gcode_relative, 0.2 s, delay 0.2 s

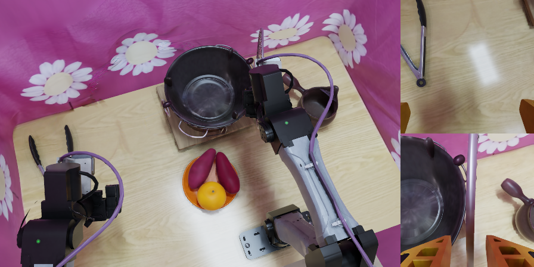R 305 -269 222, 64 -23 -73, -30 -95 3, 25. L 198 171 222, 48 -13 -87, -26 -97 0, 91. Camera -60 5 1078, 34 -11 -93, -32 -95 0

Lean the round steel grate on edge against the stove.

T1 G91 G1 X0.7 Y1.9 Z-0.1 A0.3 B-0.1 C0.4 S25.6
T2 G91 G1 X0.0 Y0.0 Z0.0 A0.0 B0.0 C0.0 S91.5
